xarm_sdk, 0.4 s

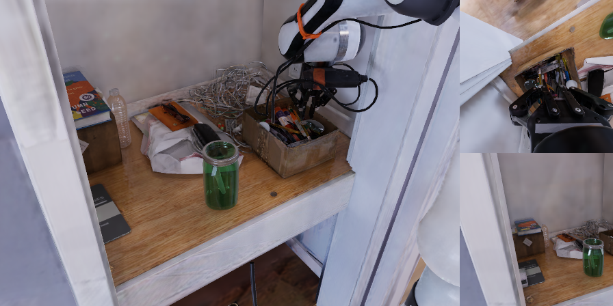R 559 -245 166, 9 -3 -100, 51 86 2, 22. Camera -81 509 756, 64 -48 -60, -60 -80 0
arm.set_servo_cartesian([558.6, -244.6, 165.5, 178.8, 5.0, 149.3])
arm.set_gripper_position(210)

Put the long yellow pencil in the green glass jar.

arm.set_servo_cartesian([564.3, -265.0, 149.1, 180.0, 7.7, 153.2])
